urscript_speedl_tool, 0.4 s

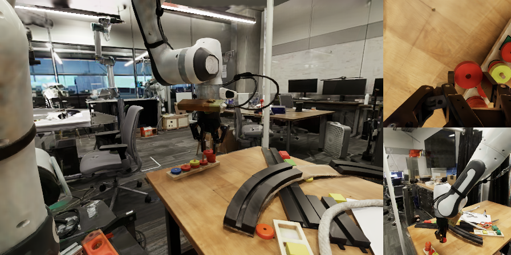R 54 209 615, 0 100 -1, -87 0 49, 36. Camera 305, -1 21 98, 100 3 0

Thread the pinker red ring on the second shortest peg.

speedl(in_tool([0.016, 0.109, 0.005, -0.01, 0.00, 0.21]), a=5)
rq_move(255)
